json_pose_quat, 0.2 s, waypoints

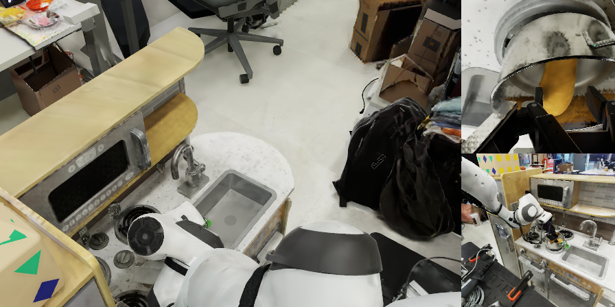R 723 -12 128, 29 -47 -83, 86 52 0, 50. Camera 230 404 1045, 45 -56 -70, -78 -63 0
{"arm": {"position": [0.723, -0.012, 0.128], "rotation": [0.252, 0.471, 0.834, -0.142], "gripper": 0.050}}

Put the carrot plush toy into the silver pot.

{"arm": {"position": [0.720, -0.013, 0.128], "rotation": [0.251, 0.470, 0.834, -0.145]}}
